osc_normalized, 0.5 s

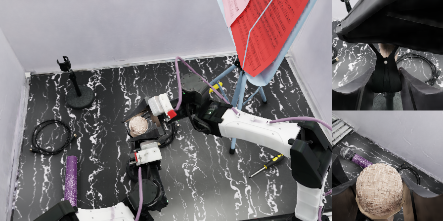R 259 173 288, -29 96 -3, 86 27 43, 48. L 258 154 197, 98 15 9, 15 -99 -3, 32. Camera -176 141 991, 56 -8 -82, -14 -99 1

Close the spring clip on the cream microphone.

[-0.002, -0.001, 0.003, 0.001, 0.002, -0.004, 0.87, 0.000, 0.000, 0.000, 0.000, 0.000, 0.000, 0.31]
